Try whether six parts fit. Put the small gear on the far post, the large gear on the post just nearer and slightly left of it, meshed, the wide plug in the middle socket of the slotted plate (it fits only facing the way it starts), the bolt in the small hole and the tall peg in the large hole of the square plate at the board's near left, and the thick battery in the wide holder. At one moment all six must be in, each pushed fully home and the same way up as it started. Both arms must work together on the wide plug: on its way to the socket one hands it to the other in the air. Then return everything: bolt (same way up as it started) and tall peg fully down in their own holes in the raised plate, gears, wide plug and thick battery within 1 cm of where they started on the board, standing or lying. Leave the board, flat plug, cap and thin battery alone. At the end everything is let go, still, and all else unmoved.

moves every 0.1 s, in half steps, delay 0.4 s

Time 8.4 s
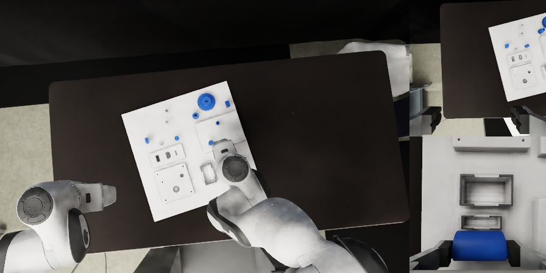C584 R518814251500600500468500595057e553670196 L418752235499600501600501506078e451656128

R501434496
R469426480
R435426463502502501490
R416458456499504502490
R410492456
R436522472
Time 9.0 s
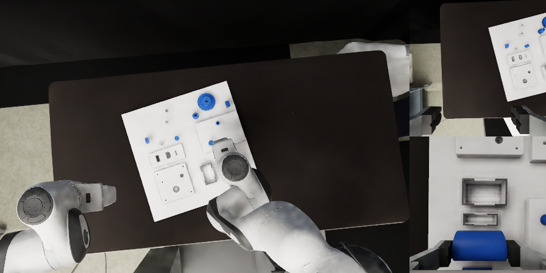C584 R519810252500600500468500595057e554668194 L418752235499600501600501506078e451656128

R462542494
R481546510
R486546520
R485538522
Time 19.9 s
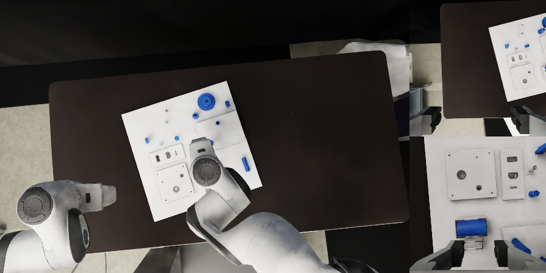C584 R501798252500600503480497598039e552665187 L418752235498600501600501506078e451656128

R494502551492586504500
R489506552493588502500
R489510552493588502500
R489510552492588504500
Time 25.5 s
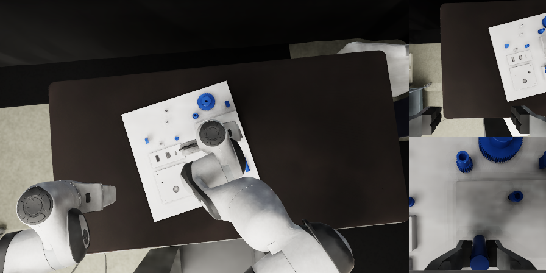C584 R504814274500600500595500530016e541680202 L418752235498600501600501506078e451656128

R503472492
R503460492
R503450492
R503444492
R488438474
R475436459
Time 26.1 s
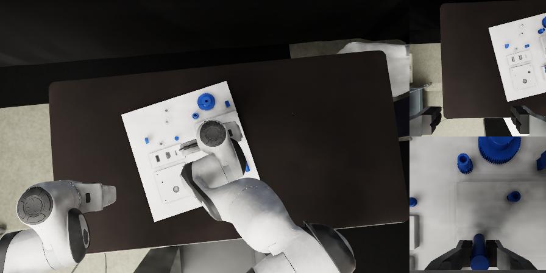C584 R504812274500600500595500530016e542679201 L418752235498600501600501506078e451656128

R450454417500500496500
R430470383498500493500
R419486357499500491500
R413494348499500491500
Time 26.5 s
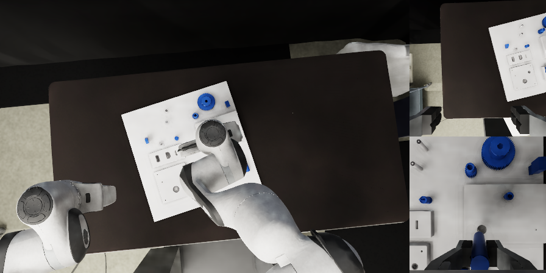C584 R503805272499600499595501531016e544675197 L418752235498600501600501506078e451656128

R417500356499500491500
R424502372500500494500
R445520418
R464540459
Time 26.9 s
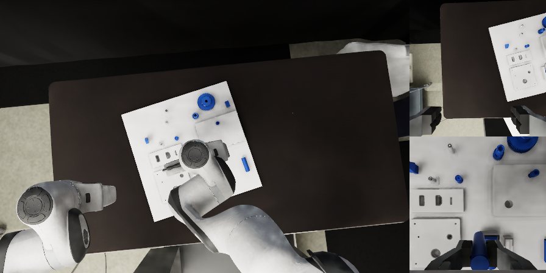C584 R491800254500600497595501531016e543670188 L418752235498600501600501506078e451656128

R482546498505502498500
R489552519505502498500
R490550526505502498500
R488544526507500498500
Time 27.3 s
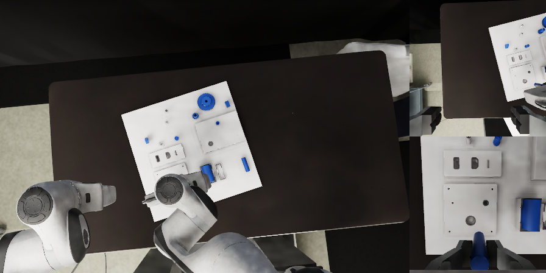C584 R479801233503600494595499531016e540668182 L418752235498600501600501506078e451656128

R485532529506500500500
R483524528506500500500
R483518528
R483516528
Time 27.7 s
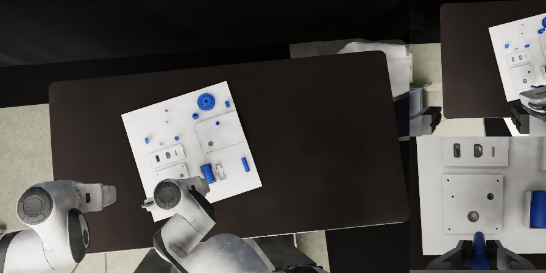C584 R479806231504600494595498531016e537670182 L418752235498600501600501506078e451656128

R484516526
R484516526
R487516523
R492514516
R495510509
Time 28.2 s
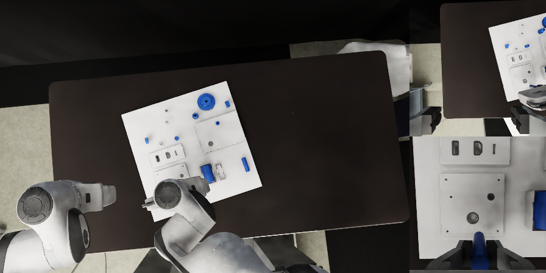C584 R479807231504600495595498531016e536671183 L418752235498600501600501506078e451656128

R497504501
R499498497
R500494496
R501492496
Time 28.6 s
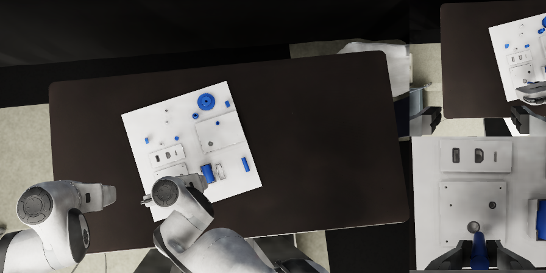C584 R477809234504600497595497531016e535673185 L418752235498600501600501506078e451656128

R501492496
R503492499
R503492499
R503492499
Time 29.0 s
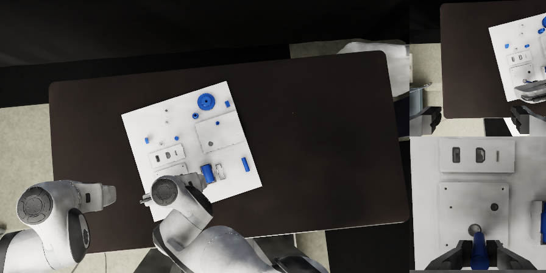C584 R477810235504600497595497531016e534673186 L418752235498600501600501506078e451656128

R503494499
R503494497
R503494497
R505496498
R506498496
R506500496
R506500496
R506500496
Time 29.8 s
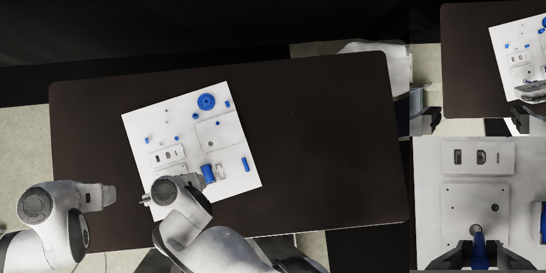C584 R476809235503600497595498531016e534673185 L418752235498600501600501506078e451656128

R505500498
hold
hold
hold
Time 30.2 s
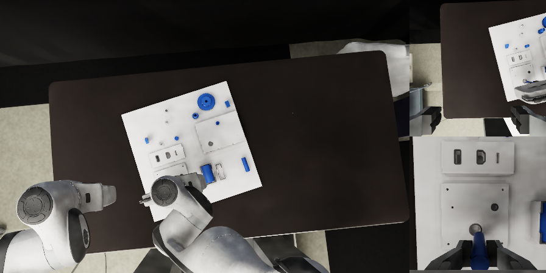C584 R477809235504600497595498531016e534673185 L418752235498600501600501506078e451656128

hold
R497504503498502499500
R494508504494502498500
R492508504
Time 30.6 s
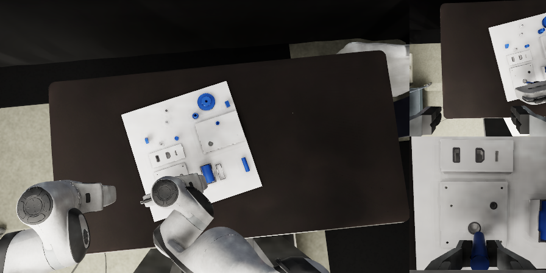C584 R477809234504600497595497531016e535673185 L418752235498600501600501506078e451656128

R490508505
R485508505
R485508507
R483508506
R483508506
R483510506
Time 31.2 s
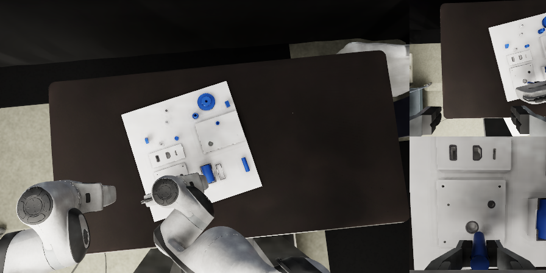C584 R478809234505600496595497530016e535673185 L418752235498600501600501506078e451656128

R483510506
R485512507
R487514506
R490516505
R493514502
R496510500
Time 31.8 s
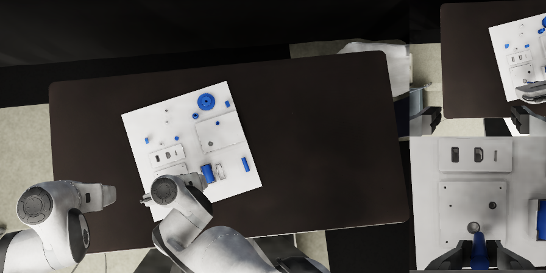C584 R477809235505600495595497530016e535673185 L418752235498600501600501506078e451656128

R497504501
hold
R499496502
R500496500
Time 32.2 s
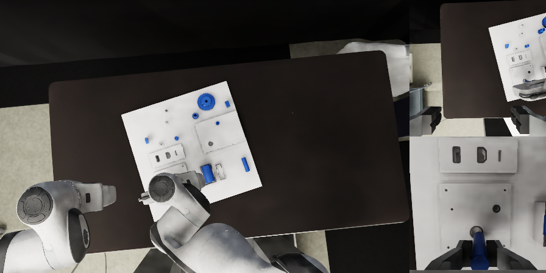C584 R476811235505600494595497530016e533675187 L418752235498600501600501506078e451656128

hold
R500498500
hold
hold
R499500502
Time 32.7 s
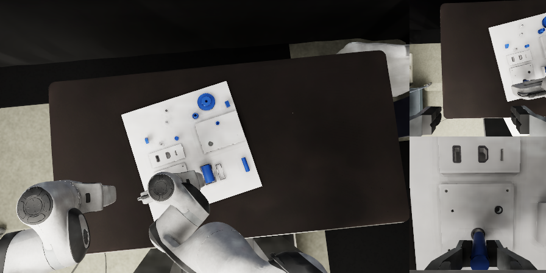C584 R475812236505600494596497529016e533675187 L418752235498600501600501506078e451656128

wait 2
R499502504
R497502503
R497504503
R497504503
R497506503
R497506503
R499508502502500501500
R499510502
R499512502503500503500
R500512500
R503514499503500503500
R505514498
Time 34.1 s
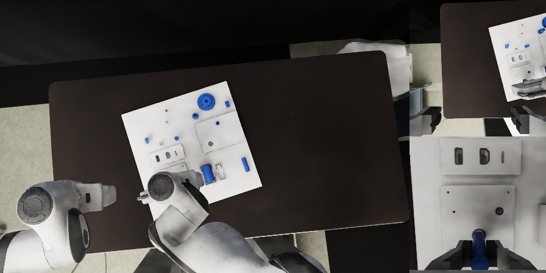C584 R475811236504600494595498530016e533675187 L418752235498600501600501506078e451656128

R506514496503500503500
R507514494
R509516493503500503500
R510518491
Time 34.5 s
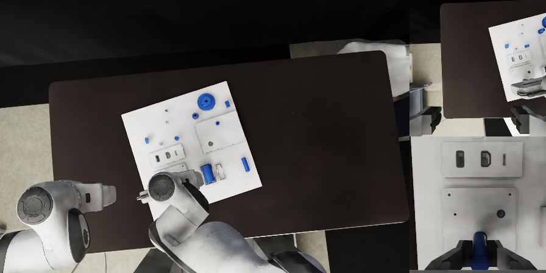C584 R474812237503600496595499530016e532676187 L418752235498600501600501506078e451656128

R510518491
R510516489
R510516489
R510516489
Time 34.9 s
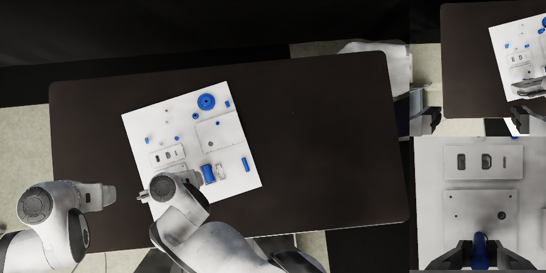C584 R474812237501600497595500530016e532676187 L418752235498600501600501506078e451656128

R510516489
R510516489
R510516489
R510516489
R507510492
R507502494
R507494494
R507486494
R513484488498500495500
R520482482496500494500
R523480479495500492500
R525480479495500492500
R521480482496500494500
R519482484
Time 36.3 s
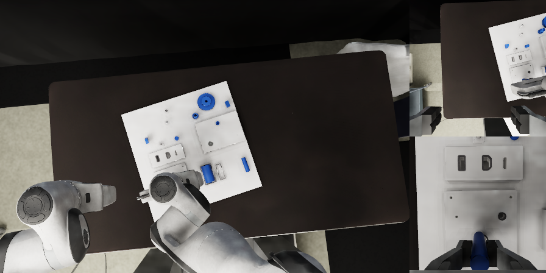C584 R474812237501600497595500530016e532676187 L418752235498600501600501506078e451656128

R518484485
R518486485
R518486485
R518486487
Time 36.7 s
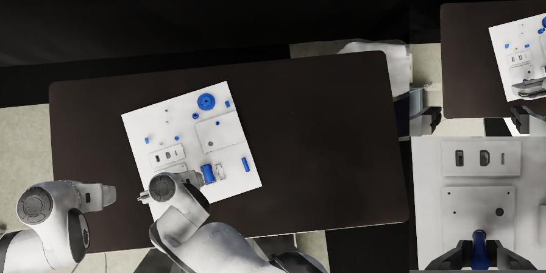C584 R475811236503600495595499530016e533675187 L418752235498600501600501506078e451656128

R515486488
R512488492
R506492496
R503498499
hold
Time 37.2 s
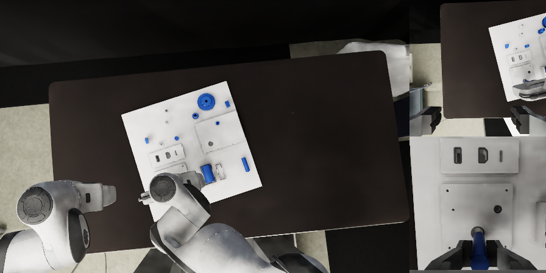C584 R476811235504600495595498530016e534674186 L418752235498600501600501506078e451656128

R499504504
R499504504
R499504504
R499504504
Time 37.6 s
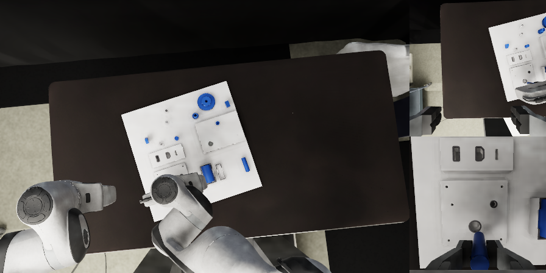C584 R477809234504600494595498530016e535673185 L418752235498600501600501506078e451656128

R499504504
R499504504
R497504503
R497504503
R497504503
R497504503
R497504503
R497504503
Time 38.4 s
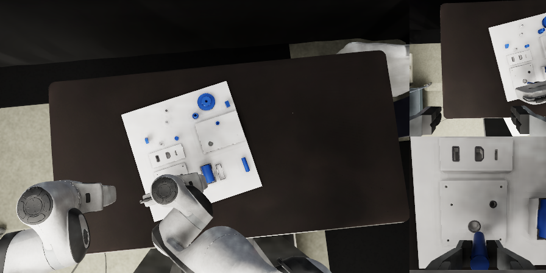C584 R477809234504600494595498530016e535673185 L418752235498600501600501506078e451656128

R496504500
R496504500
R495504502
R495502502
R496502500
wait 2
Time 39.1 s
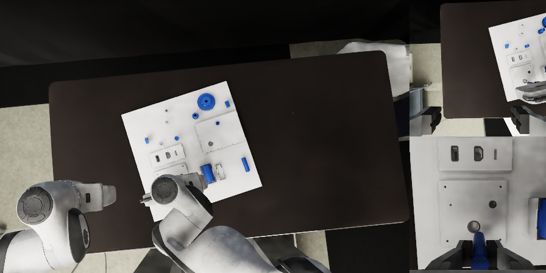C584 R477809234505600494595497530016e535673185 L418752235498600501600501506078e451656128

hold
R499504502
R499508504
R497510503
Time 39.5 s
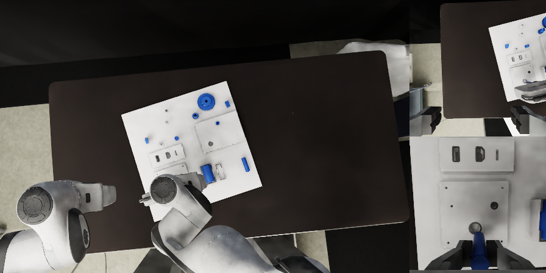C584 R477809234505600495595497530016e534673186 L418752235498600501600501506078e451656128

R497510503
R497508503
R497504503
R497502503
R497502503
R497502503
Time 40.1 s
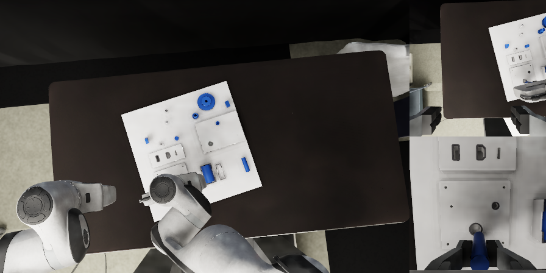C584 R476810234505600494595497530016e534674186 L418752235498600501600501506078e451656128

R497502503
R499502502
R499504502
R499504502
R497504503
R497502503
R497502503
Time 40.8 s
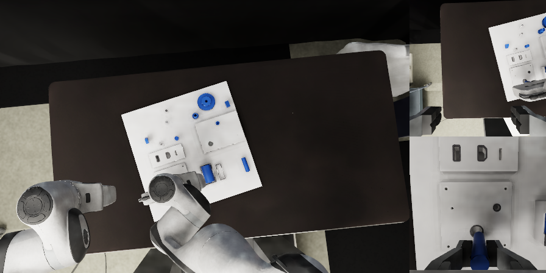C584 R476811235505600494595497530016e533674187 L418752235498600501600501506078e451656128

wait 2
R499502502
hold
R499502502
hold
R497502501
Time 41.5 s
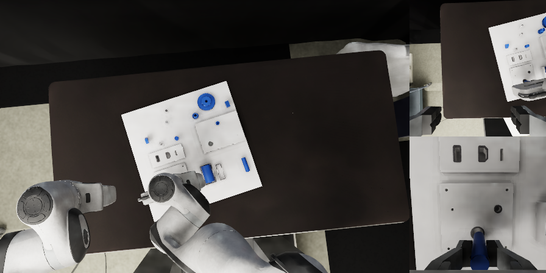C584 R475811235505600495595497530016e533675187 L418752235498600501600501506078e451656128

hold
R497502501
R497502501
R497502501
R497504501
R497504501
R499504502
R499504502
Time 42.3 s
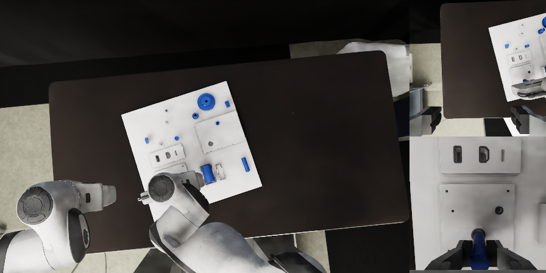C584 R475812236505600495595497530016e532675187 L418752235498600501600501506078e451656128

R497506501
R500506500
R500506500501500503500
R500506500
R500504500
R501504498502500505500
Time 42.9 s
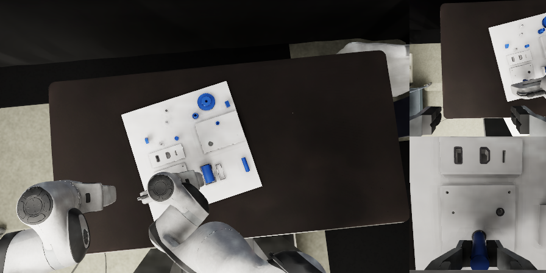C584 R475812236505600495595497530016e532676187 L418752235498600501600501506078e451656128

R501504498504500506500
R501504498504500506500
R501502498504500506500
R501502498504500506500
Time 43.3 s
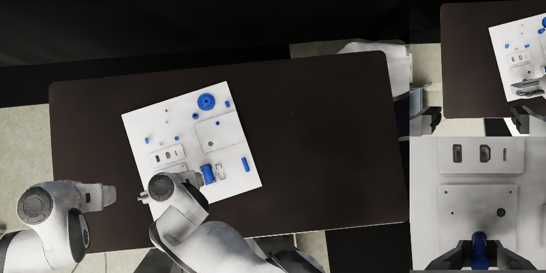C584 R475813236505600495595497530016e532676188 L418752235498600501600501506078e451656128

R501504498504500506500
R501504498502500505500
R501504498
R501504498
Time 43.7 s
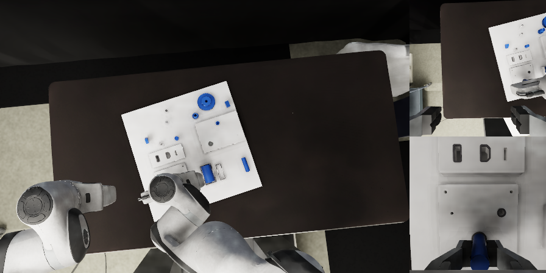C584 R475814236503600496595498530016e532676188 L418752235498600501600501506078e451656128

R501504498
R501504498
R501504498
R501504498
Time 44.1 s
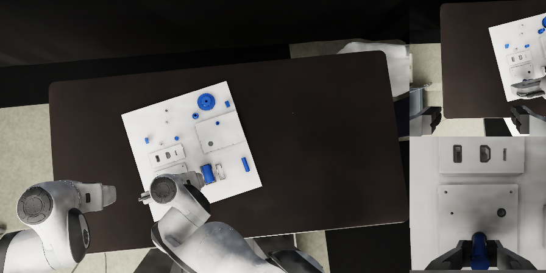C584 R475814236503600497595498530016e532676188 L418752235498600501600501506078e451656128

R501504498
R501502498
R501500498
R501500498502500505527
R501500498502500505527
R503500497501500503518
R507500494
R507500492
R507500494
R507498494
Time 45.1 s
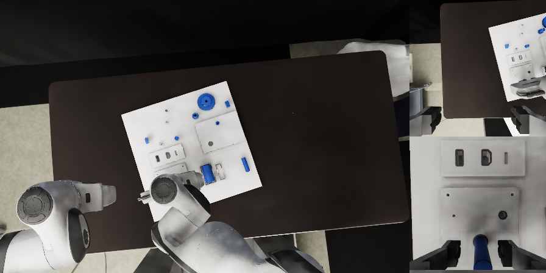C584 R474814237501600498595499530043e531676188 L418752235498600501600501506078e451656128

R504498495
R501484496
R501472498
R501456498
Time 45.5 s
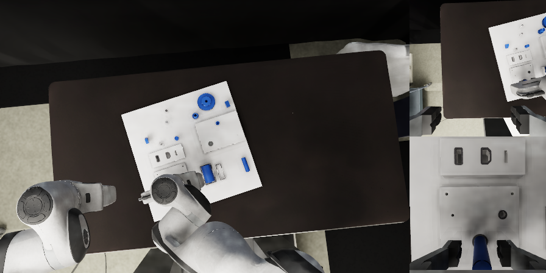C584 R474814236501600498595499530041e531677188 L418752235498600501600501506078e451656128

R501442496
R504430495
R507426492
R518418504
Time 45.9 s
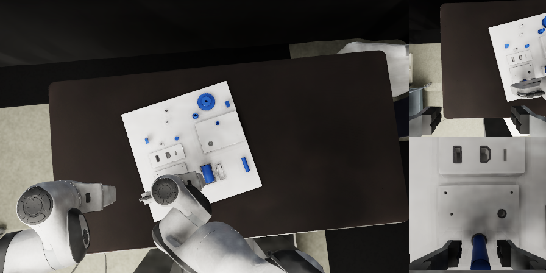C584 R475814236501600498595499530041e532676188 L418752235498600501600501506078e451656128

R528414517
R555434559
R582454596
R603474630499496497500
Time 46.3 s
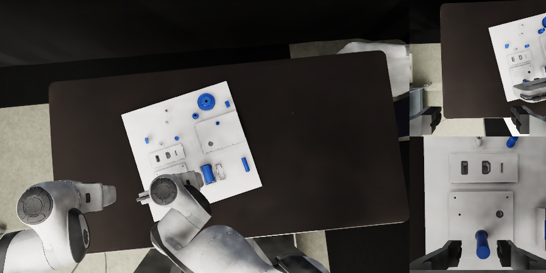C584 R473807237500600499595501530041e535673186 L418752235498600501600501506078e451656128

R613488650
R609492660499496497500
R599494665
R586500660
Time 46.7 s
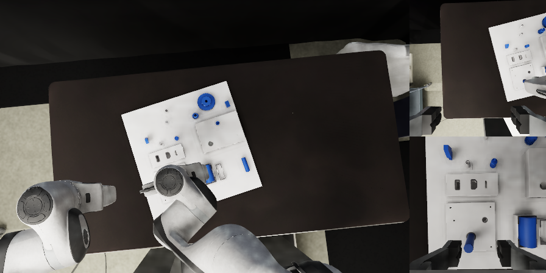C584 R480799245499600499596501529041e541669185 L418752235498600501600501506078e451656128

R577506654498498499500
R557516628
R542522605
R519536569494496500500
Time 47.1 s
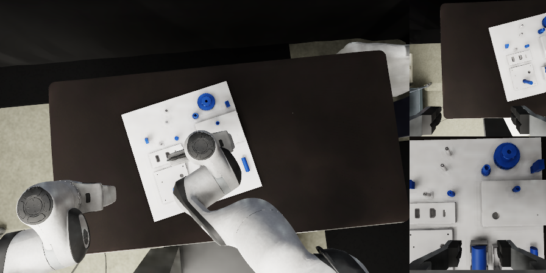C584 R499796268499600501596500529041e547670192 L418752235498600501600501506078e451656128

R504548546494496500500
R492556527494496500500
R487560517
R488562515
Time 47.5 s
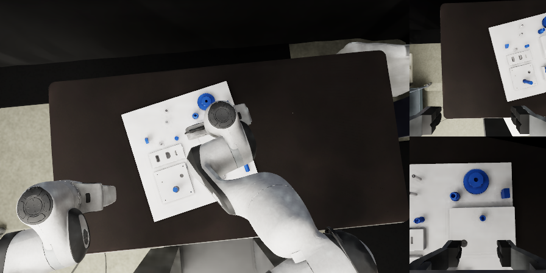C584 R510798287500600502596499529041e549675201 L418752235498600501600501506078e451656128

R486562514
R486556514
R486550516
R487536517
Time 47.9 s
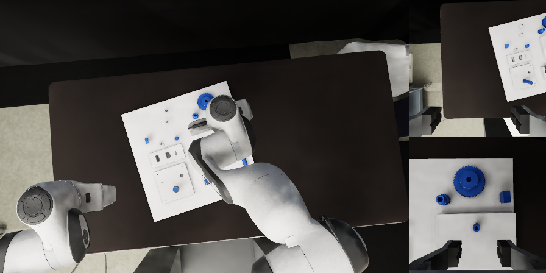C584 R512804289501600500596499530041e547679205 L418752235498600501600501506078e451656128

R487526517
R489514517
R489506517
R488502515
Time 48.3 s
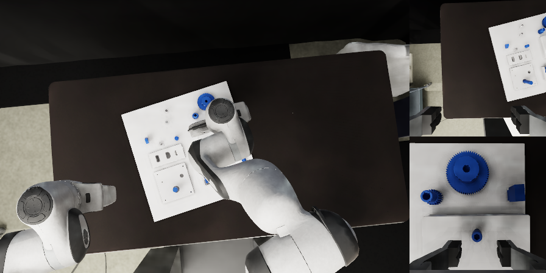C584 R512814289502600500595498530041e545684209 L418752235498600501600501506078e451656128

R488502515
R489502513
R489502513
R491504512
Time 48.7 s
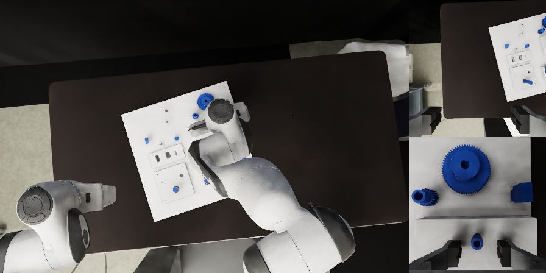C584 R512816289502600500595498530041e544686210 L418752235498600501600501506078e451656128

R495504509
R499504504
hold
hold
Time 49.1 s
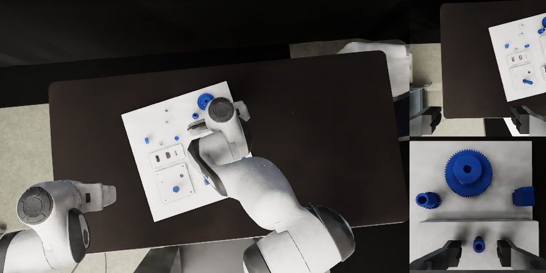C584 R511816290500600500595499530041e544686210 L418752235498600501600501506078e451656128

R500496496
R500496496
R501496498
R501496498
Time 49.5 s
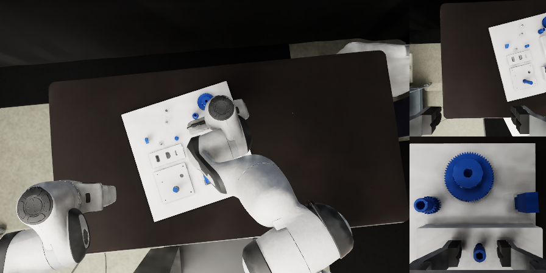C584 R510817291500600500595500531041e544688211 L418752235498600501600501506078e451656128

R501496498
R501496498
R501496498
R501496498
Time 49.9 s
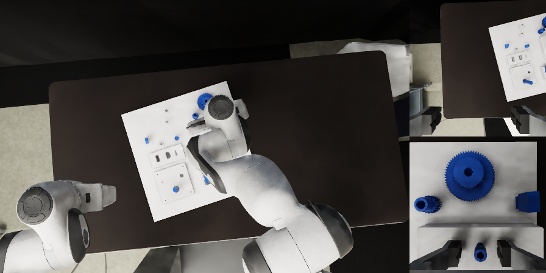C584 R510817291500600499595500531041e544688211 L418752235498600501600501506078e451656128

R501496498
R501496498
R501496498
R501496498
R501496498
R501496498
R501496498500502500465
R501498498500502500465
R501500496500502500480
R501500496500500500495
R501500496500500500495
R501500496500500500495
R504492495
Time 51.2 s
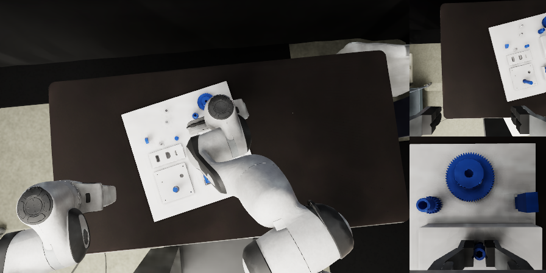C584 R510816291500600499595500531012e544687211 L418752235498600501600501506078e451656128

R505482491
R505470491
R505458493
R505446493
R505440493
R487442465
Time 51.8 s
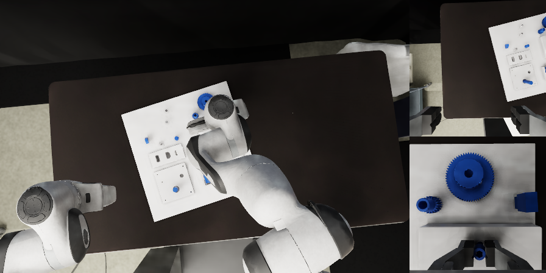C584 R510816291500600499595500531012e544687211 L418752235498600501600501506078e451656128

R470446438500500496490
R442466391498500493490
R422482354498500493490
R411494333499500491490
